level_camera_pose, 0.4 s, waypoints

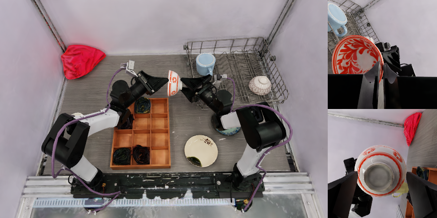R 72 763 557, -65 -10 76, 2 99 15, 80. L -14 701 538, 73 -11 67, 28 -85 -45, 2. Camera 965, -2 87 49, 100 2 0
R518691389435490576502599515080 L496675385573489567528415455002

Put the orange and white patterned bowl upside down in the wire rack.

R518689390435488575502598517080 L496675385573489567528415455000
